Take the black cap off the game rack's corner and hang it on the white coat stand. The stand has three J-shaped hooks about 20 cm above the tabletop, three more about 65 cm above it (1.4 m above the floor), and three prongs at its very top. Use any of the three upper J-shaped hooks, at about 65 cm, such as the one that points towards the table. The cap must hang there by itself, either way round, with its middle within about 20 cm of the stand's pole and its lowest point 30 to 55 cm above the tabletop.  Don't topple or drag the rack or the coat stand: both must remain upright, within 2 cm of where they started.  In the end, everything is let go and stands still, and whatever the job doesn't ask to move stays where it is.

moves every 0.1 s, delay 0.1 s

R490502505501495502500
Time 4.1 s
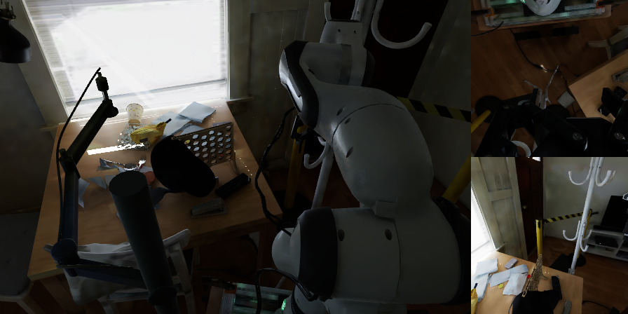C542 R558644413497599489403500525088e548584302

R480505511501490503500
R468508518502484505500
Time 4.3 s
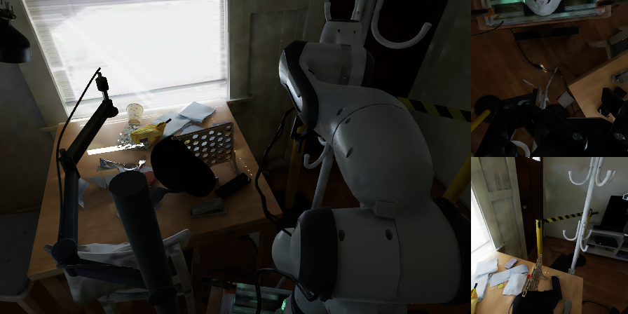C542 R557644413497599489402500522088e548583302

R459510523503481507500
R465509521502484506500
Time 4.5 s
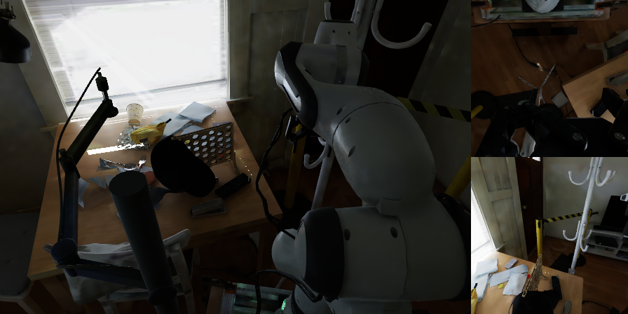C542 R551645416496599490401497513088e550583304

R464510522502483507500
R462510523502482508500
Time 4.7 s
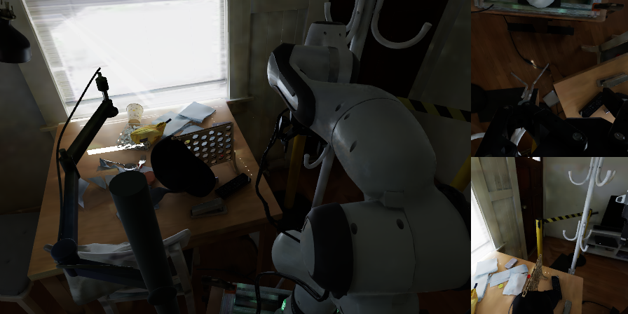C542 R547647418494599491400495505088e552582305

R467507521502484507500
R465507522502483507500
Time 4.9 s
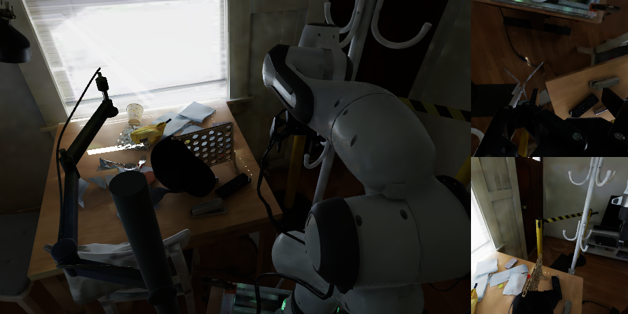C542 R541648421492599491400491496088e553580308

R462507524503482507500
R466504521502484506500
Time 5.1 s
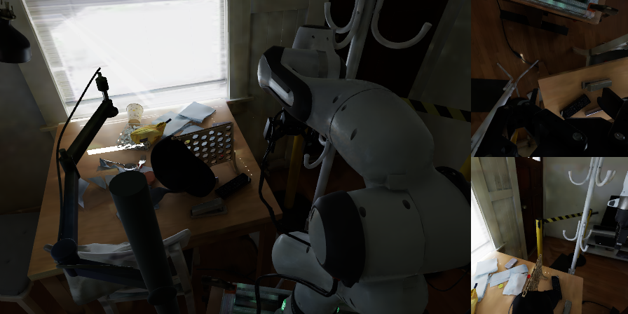C542 R537650423490599492401489487088e554579310

R463504523502483507500
R460504526502481508500
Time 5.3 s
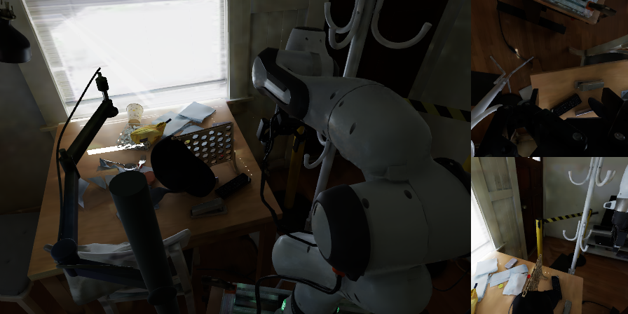C542 R532651425488599492403487479088e555578312

R465503524502484507500
R464505526502483507500
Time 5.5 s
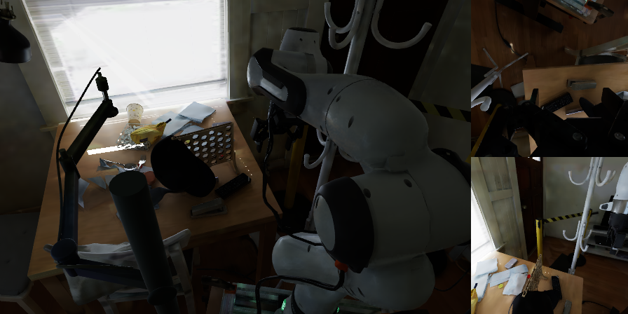C542 R527652428486599492406484470088e556577316

R461506528502482507500
R466505525502484507500
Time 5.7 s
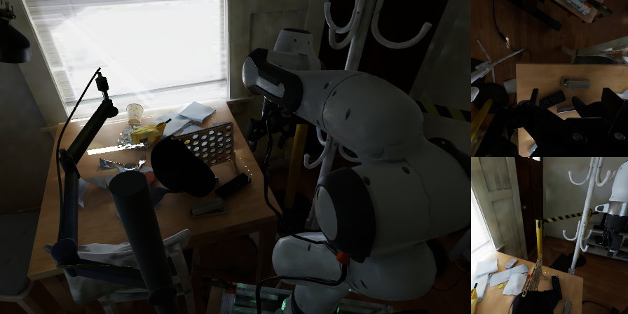C542 R523654431484598492409482462088e556576319

R465507529502483507500
R464508533502482507500
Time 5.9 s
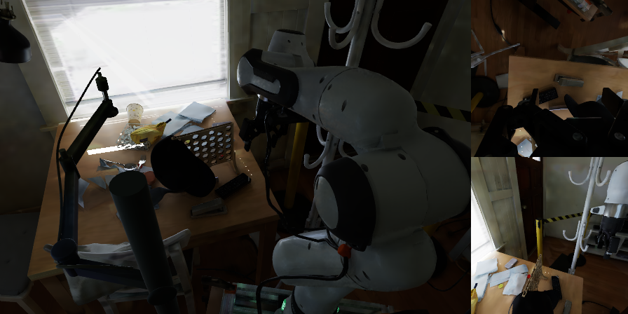C542 R518655434482598491413480455088e556575324

R468507531502484507500
R467510534501484507500
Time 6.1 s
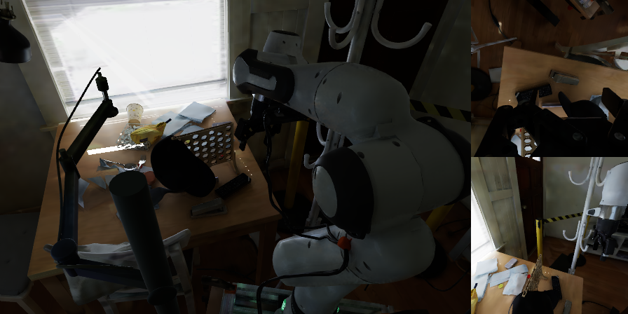C542 R514657438480598491418478447088e556574328

R466512537501483508500
R468510535501484507500
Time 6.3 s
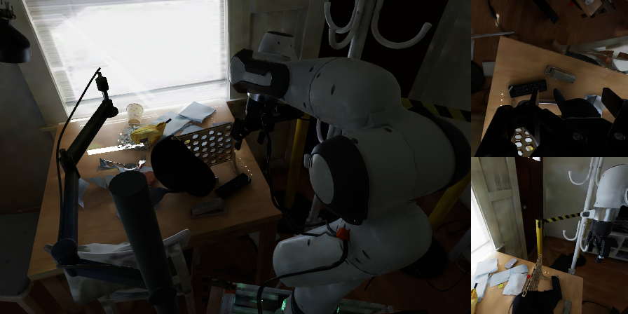C542 R510659441478597490423477441088e555573334

R467512538502483507500
R466513540502482508500
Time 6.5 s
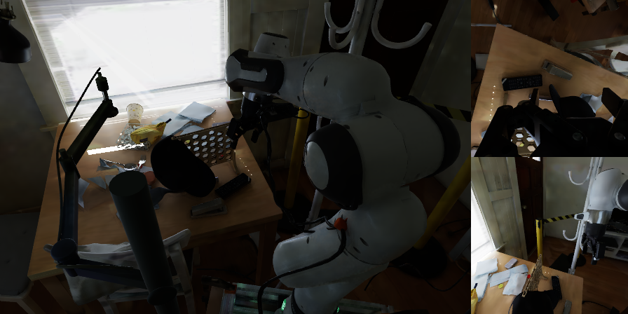C542 R506661445477597489429475434088e554572340

R468511537502483508500
R468512538502483508500
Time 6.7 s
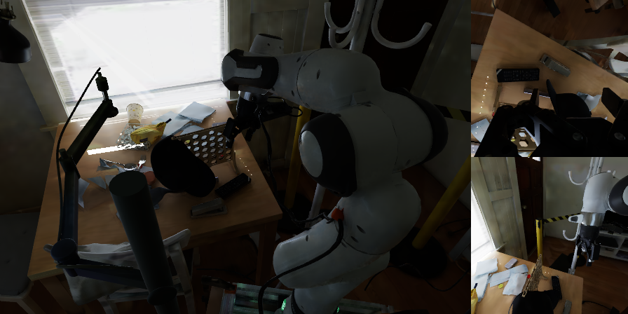C542 R502664450475596488436474428088e553572346

R466513540502482508500
R468511538502484507500
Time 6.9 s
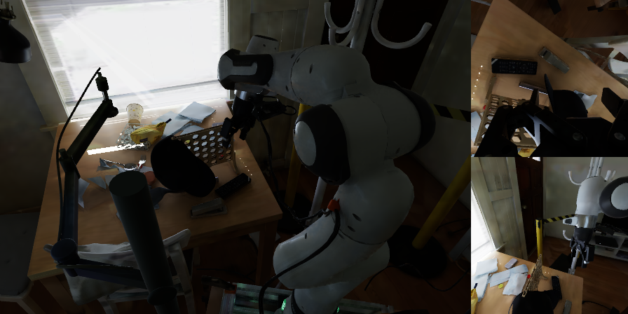C542 R498666454473595486443473422088e552573352

R467512540502483507500
R467512539502483508500
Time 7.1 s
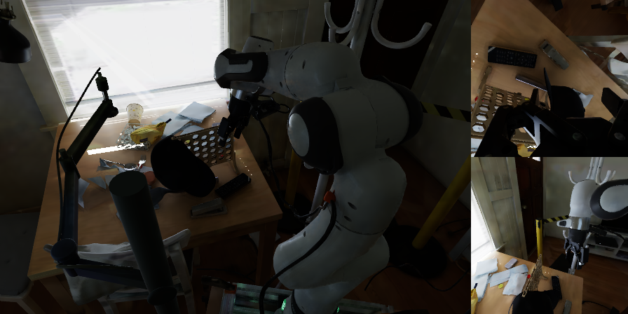C542 R495668458472595485450472418088e550574358

R468511538502484508500
R475507530502489506500
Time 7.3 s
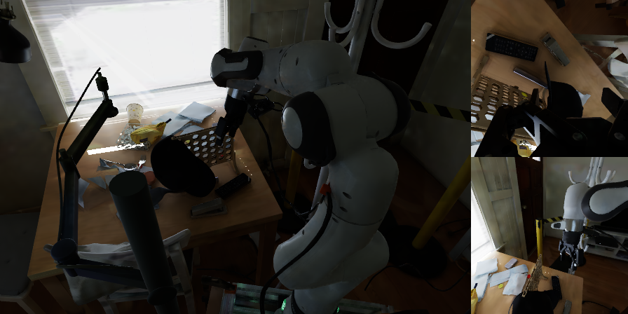C542 R491671463471594483458472414088e549575364

R478505527502491505500
R479503523502491505500
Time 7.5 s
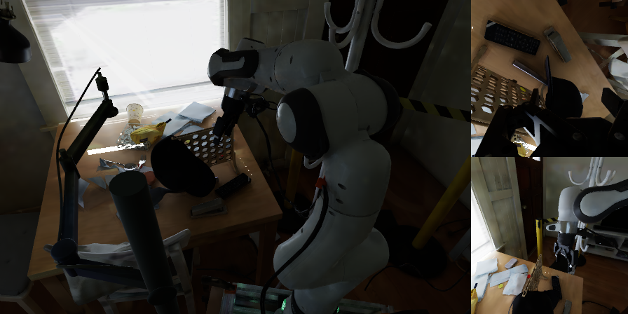C542 R489673466470594482463471412088e547576369

R480502521502492505500
R481501519501493505500
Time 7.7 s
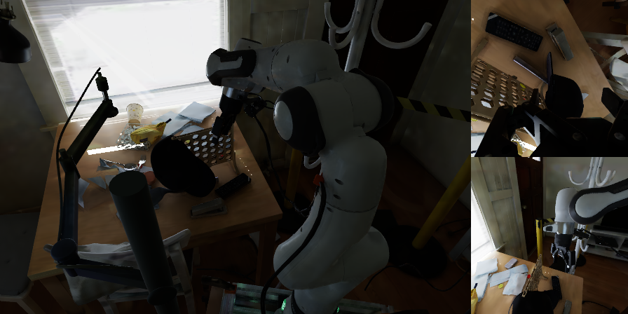C542 R487673468470594482467472410088e547578371

R484501517501494505500
R485500516501494504500
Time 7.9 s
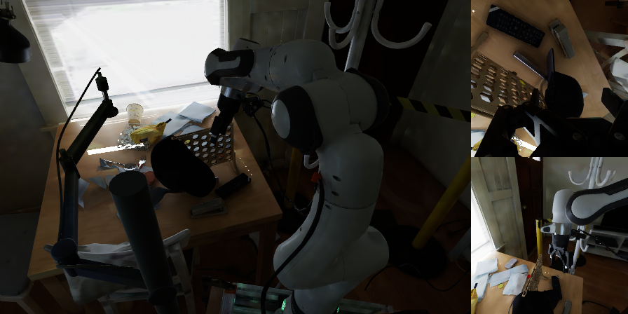C542 R485674470469593481470472409088e546578374

R486500514500495504500
R487499513500495504500
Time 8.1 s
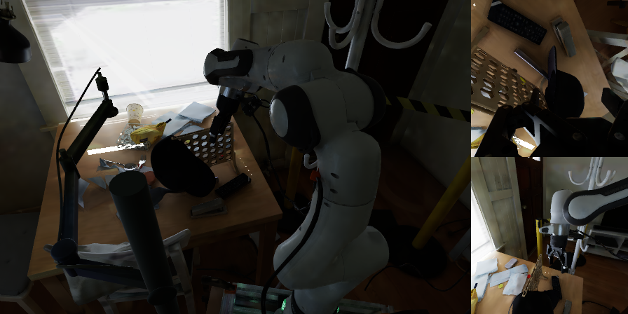C542 R484675471469593481472472408088e545579376

R487500513500495504500
R489498510500496504500
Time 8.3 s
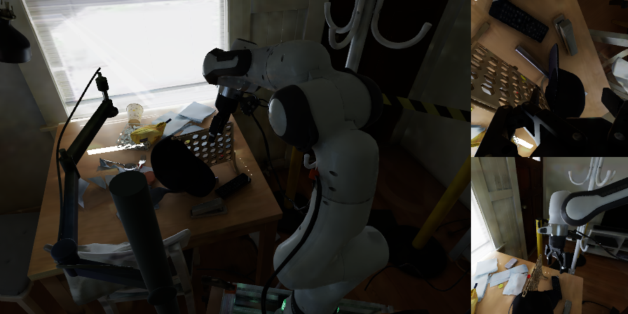C542 R483675473469593481474472407088e545580377

R491497508500497503500
R492496505499498503500
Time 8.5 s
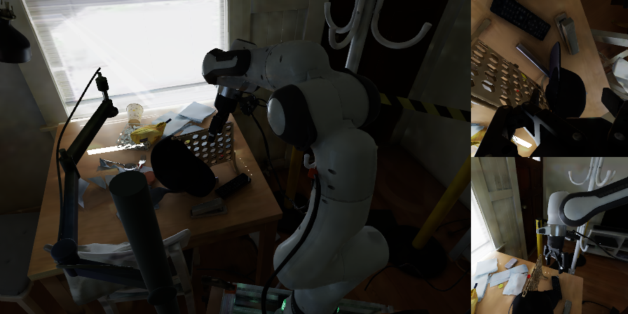C542 R482676473468593481475472407088e545580378

R493495504
R494495503
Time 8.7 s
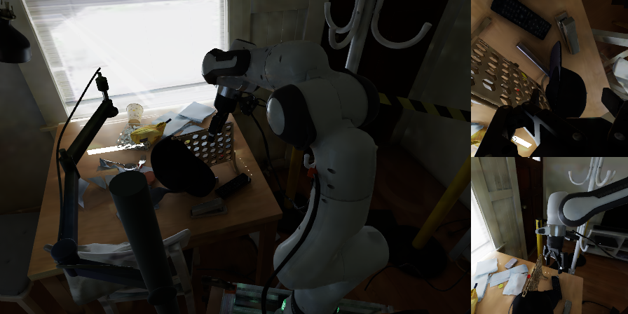C542 R482676474468593481475472407088e544581378

R494495503
R495496503
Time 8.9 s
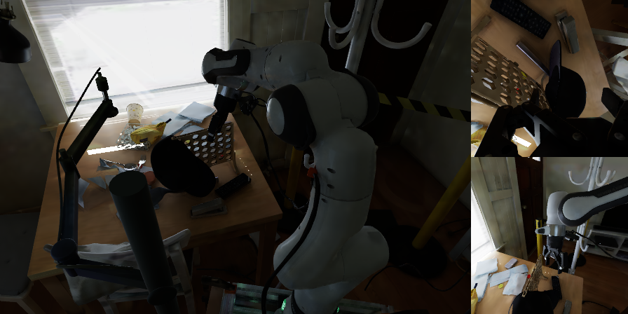C542 R481675474467592480476472407088e544581379

R497498502
hold
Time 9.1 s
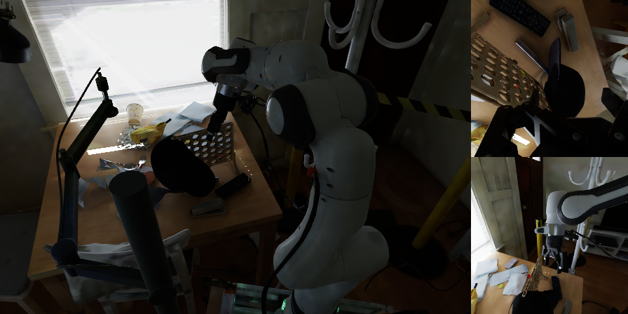C542 R481675474466592480477471407088e544581379

hold
hold
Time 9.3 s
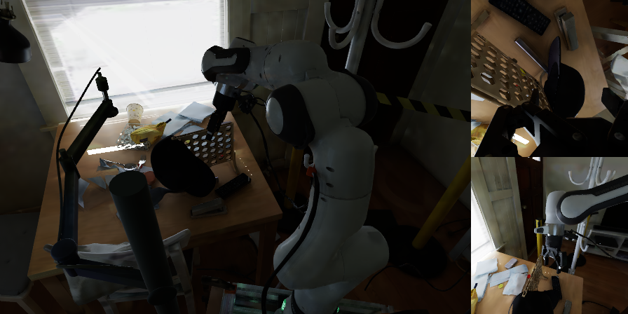C542 R480675475466592480477471407088e544581380

hold
hold
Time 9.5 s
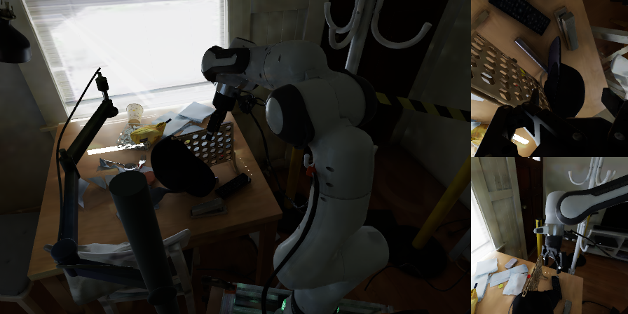C542 R480675475466592479477471407088e544581380

hold
R502512495500501500488
R502524491500501499488
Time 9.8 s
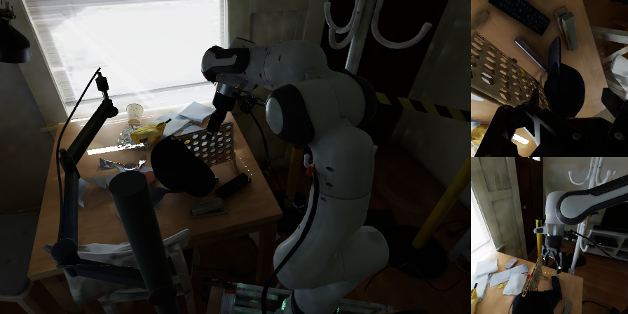C542 R480675475466592479477471407085e544582380

R503538487501501499474
R503548485502501499483
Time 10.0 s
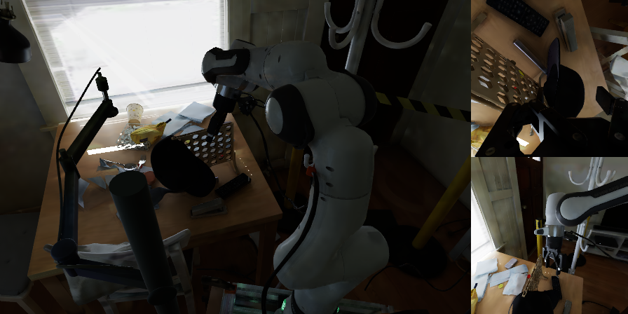C542 R481679473467592478477470407075e544582380

R502546485502502499484
R501547484502502499482
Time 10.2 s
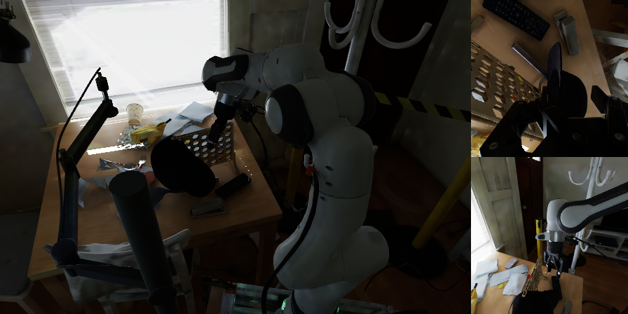C542 R481686471467592478477470408059e544582381

R499546484502502500487
R498543485502501500490
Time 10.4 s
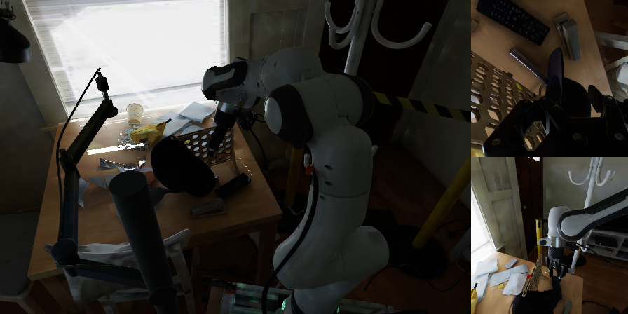C542 R481693469467592478476469408046e543583382

R495542486
R493539489503501499500
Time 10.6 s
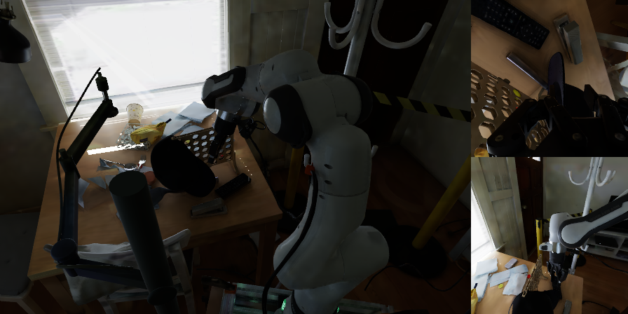C542 R481699467467592478476469408046e543583383

R492534491503501499500
R494525493503501499500
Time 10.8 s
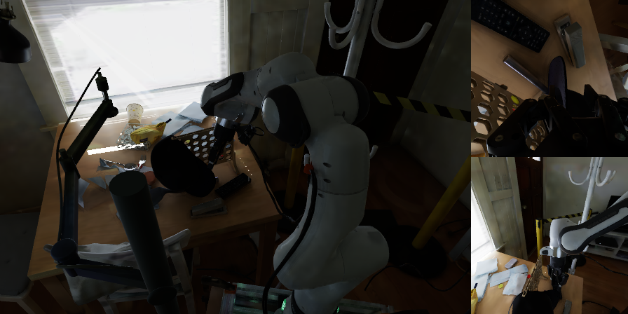C542 R479704466467592478475469408046e542584384

R494520494503500500495
R495517495503500500495
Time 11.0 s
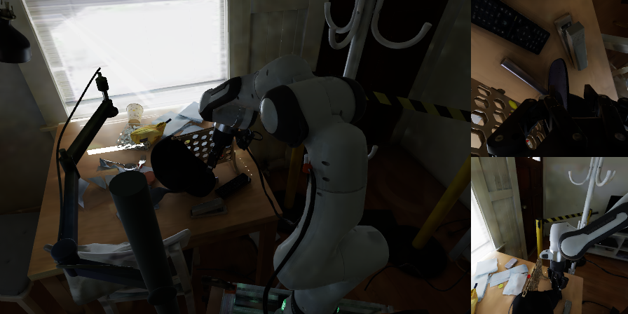C542 R478707465467592478475469408044e541585385

R495516495
R496515495
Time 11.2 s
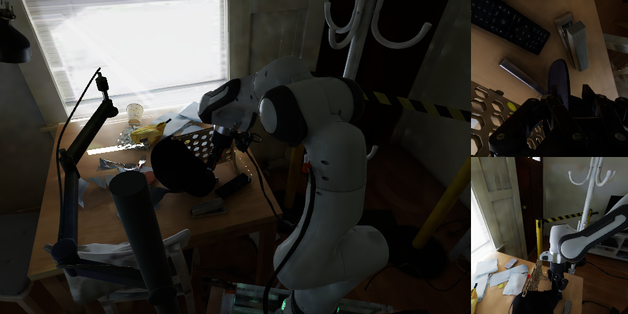C542 R478709465467592478476469408041e541585386

R497512496
R497511497
